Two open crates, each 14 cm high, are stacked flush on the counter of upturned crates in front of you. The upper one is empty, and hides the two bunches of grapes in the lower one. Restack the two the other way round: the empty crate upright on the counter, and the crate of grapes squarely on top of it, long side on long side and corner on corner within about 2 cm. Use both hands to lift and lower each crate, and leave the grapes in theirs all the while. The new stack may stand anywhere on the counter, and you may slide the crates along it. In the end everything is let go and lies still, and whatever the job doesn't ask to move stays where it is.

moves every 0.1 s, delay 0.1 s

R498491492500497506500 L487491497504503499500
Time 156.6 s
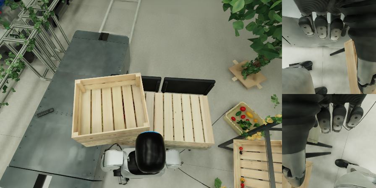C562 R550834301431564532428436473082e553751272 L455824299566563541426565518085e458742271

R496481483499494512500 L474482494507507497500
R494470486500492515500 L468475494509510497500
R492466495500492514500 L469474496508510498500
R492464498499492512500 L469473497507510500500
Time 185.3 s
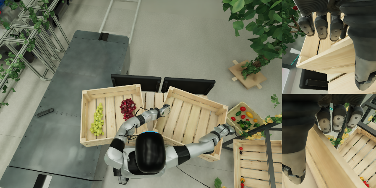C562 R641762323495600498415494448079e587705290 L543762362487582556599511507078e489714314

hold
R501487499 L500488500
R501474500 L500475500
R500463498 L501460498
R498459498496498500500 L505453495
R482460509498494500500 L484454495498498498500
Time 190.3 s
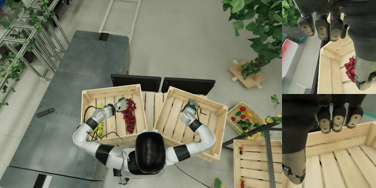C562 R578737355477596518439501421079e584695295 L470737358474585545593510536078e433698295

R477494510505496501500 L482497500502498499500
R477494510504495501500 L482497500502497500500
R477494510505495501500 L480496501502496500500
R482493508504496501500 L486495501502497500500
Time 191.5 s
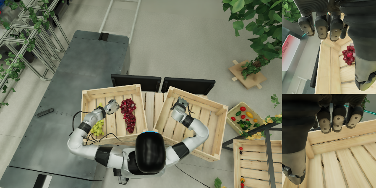C562 R561739360474594521444503417079e579698305 L455739354471585544591509541079e430694288

R483493507505497501500 L484497500502497500500
R483493506505497501500e494496506 L485497500502497501500
R482493507505497502500e493495507 L483497500502497501500
R477496506504496502500 L480497499502497501500
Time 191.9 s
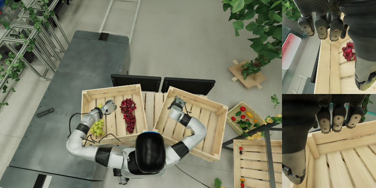C562 R557738362473593523445505416079e577699307 L451739354471585543590509543079e429693286

R477498506504496502500 L479498499502496501500
R477496506504497502500 L479497499502496501500
R478494507505497502500 L479497499502497501500
R478494507505497502500e490495508 L479497498502497501500
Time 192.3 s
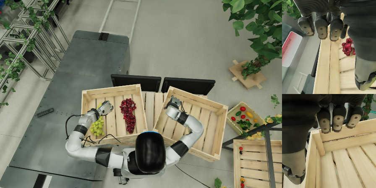C562 R552740362472593523447505415079e574700310 L446740353470585543589509545079e429693284

R478493507505497502500e490492507 L479498498502497501500
R482495505503497502500 L483498499501497501500
R482499503503497502500 L483498499501497502500
R481496505504497502500 L481500498501497502500
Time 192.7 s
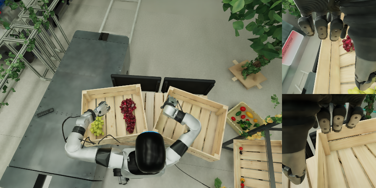C562 R547741364471592525448506415079e571699313 L441740352469585543588508547079e429692283

R476496505504496502500 L479501496501496502500
R477494506505497502500e489494507 L478500497501496501500
R477495505504497502500e489492507 L478499496501496501500
R477496504504497502500 L478499497501497502500
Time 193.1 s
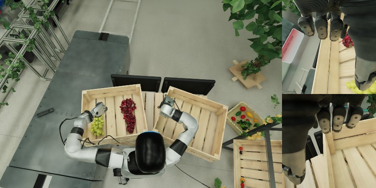C562 R541741365469591527449508414079e568700315 L435741351468585542587508549079e429692282

R477499503503497502500 L478500496501497502500
R477497504504497502500 L478500496502497502500
R482496504503497502500 L482500497501497502500
R482495504504497502500 L482499497501497502500
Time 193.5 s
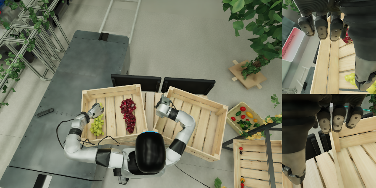C562 R536743365469591527451508414079e564700317 L430743349466584542586509550079e429692281

R480495504504497502500e490495505 L481499496501497502500
R476495504504497503500e487496506 L479500495501496502500
R477496503504497502500 L478500495501496502500
R477497503504497502500 L478500495501496502500
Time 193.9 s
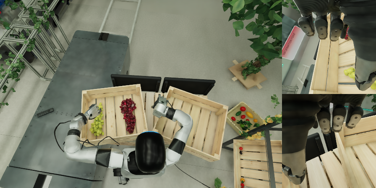C562 R531743366468590529452510413079e561700319 L426743348465584542585509552079e428692281

R477497503504497502500 L478501495501497502500
R477497503503497502500 L478502495501497502500
R478497503503497502500 L478501495501497502500
R482496503503498502500 L482500495500497502500
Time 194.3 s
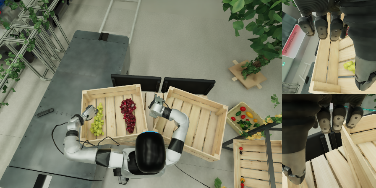C562 R525744367467590529453511413079e557701321 L421744347464584542584509554079e428693281

R482496502503498502500 L484501495500497502500
R482496502503498502500 L484501495500497502500
R481496501503497502500 L483502495500497502500
R483496501503497502500 L483501495500497502500
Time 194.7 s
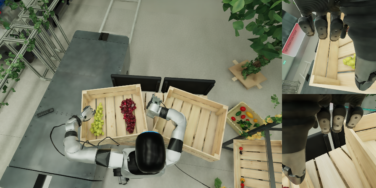C562 R521746367466589530453512412079e553702322 L417745346463583541583510555079e428694281

R483496501503497502500 L484501495501497502500
R483496501503497502500 L485500495501497502500
R485496501503498502500 L486500495500497501500
R486495501503498502500 L487500496
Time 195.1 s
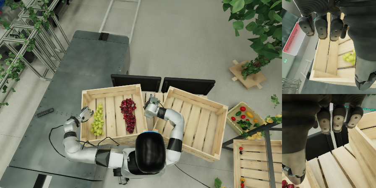C562 R518746368466589531454513412079e551703322 L414746345462583541582509557079e428695281

R486495501503498502500 L487500495500497502500
R486495501502497502500 L488500496500498502500
R487495500502497502500 L489499496
R487495500502497502500 L488498497500498502500
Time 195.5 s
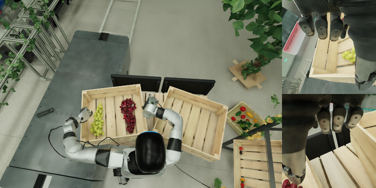C562 R516747368465588531454513412079e549704322 L412747344462583541582510557079e428696281

R487494500503497502500 L489499496
R488495501503498502500 L490499496
R489495501502498501500 L490499496
R489494501502498501500 L491499496500497502500
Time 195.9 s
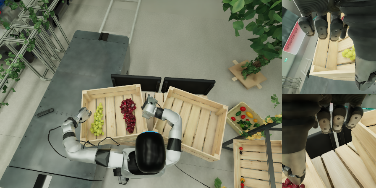C562 R514747368465588531454513412079e548704323 L410747344462583541581510557079e428696281

R490494500502497501500 L491499497500497502500
R490493500503497502500e497503500 L491498497
R489493500503497502500e497503500 L492497498
R489492502503497501500 L491498497
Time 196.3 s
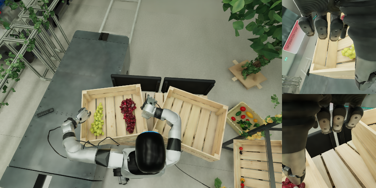C562 R514748367464588531454512412079e547705323 L409747343461583540581510558079e428697281

R488491502504497501500 L491499497
R489492502503498501500 L491499497
R489492502504497502500 L491498496
R489492502503497502500 L491498496
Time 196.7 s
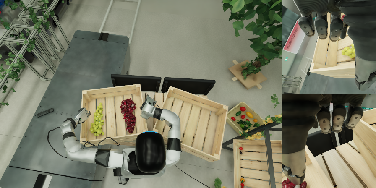C562 R512748367465588531454513412079e546706323 L409747343461583540581510558079e428697282

R489492502503497502500 L491498496
R490493501503498501500 L491499497
R491492501503498501500 L493498497
R492492501503497501500 L493498497
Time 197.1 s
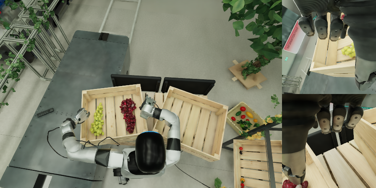C562 R511748368465588532454513412079e545706323 L408748343461583540581510558079e428697282

R492492500502497502500 L493497497
R492492500503497502500 L493498497
R494493501503498501500 L495498497
R496495502 L496498498
